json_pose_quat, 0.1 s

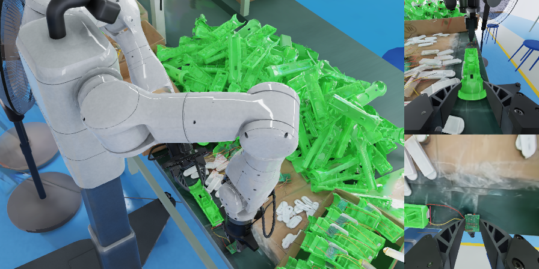R 222 -314 24, -1 2 -100, 6 -100 -2, 26. L 241 -80 28, -5 -81 -59, -100 6 0, 53. Camera -205 -829 1141, 37 59 -71, 85 -53 0
{"right": {"position": [0.222, -0.314, 0.024], "rotation": [0.011, -1.000, -0.029, 0.002], "gripper": 0.026}, "left": {"position": [0.241, -0.080, 0.028], "rotation": [0.330, 0.608, -0.651, 0.312], "gripper": 0.053}}

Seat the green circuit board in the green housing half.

{"right": {"position": [0.224, -0.294, 0.039], "rotation": [0.015, -1.000, 0.005, 0.002], "gripper": 0.000}, "left": {"gripper": 0.013}}
